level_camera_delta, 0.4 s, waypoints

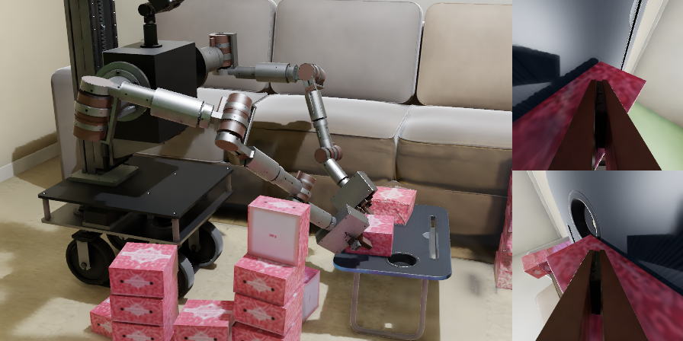R 337 843 1658, 80 56 22, -60 78 19, 0. L 385 836 1833, 55 57 -62, 60 -78 -18, 0. Camera 1142, 0 34 94, 100 0 0

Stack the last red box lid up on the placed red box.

R486498497499501499515 L491498511500499500500
